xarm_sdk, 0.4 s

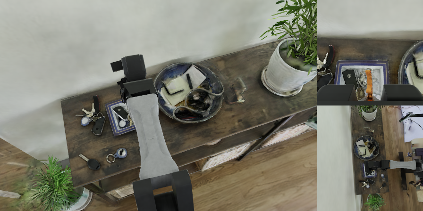R 536 -46 110, 59 3 -81, 4 -100 0, 8. Camera 152 3 757, 47 -16 -87, -32 -95 0
arm.set_servo_cartesian([536.1, -45.9, 109.6, -179.7, -35.9, 2.4])
arm.set_gripper_position(94)

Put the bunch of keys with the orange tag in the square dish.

arm.set_servo_cartesian([523.1, -54.9, 62.4, -179.7, -34.6, -0.2])
arm.set_gripper_position(0)
